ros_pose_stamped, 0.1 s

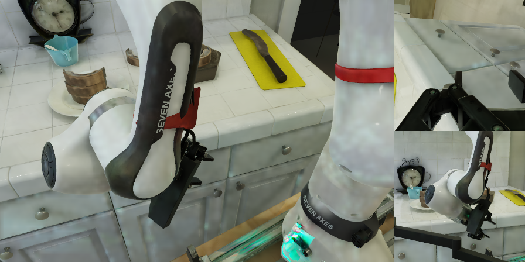R 236 132 181, 5 -82 -57, -15 56 -81, 60. Camera -130 374 714, 62 -38 -69, -51 -86 1
pose: {position: {x: 0.2362, y: 0.1322, z: 0.1806}, orientation: {x: 0.077, y: -0.883, z: 0.462, w: 0.014}}
gripper: {position: 0.0600}

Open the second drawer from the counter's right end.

pose: {position: {x: 0.2592, y: 0.1904, z: 0.1208}, orientation: {x: 0.049, y: -0.879, z: 0.447, w: -0.162}}
gripper: {position: 0.0604}
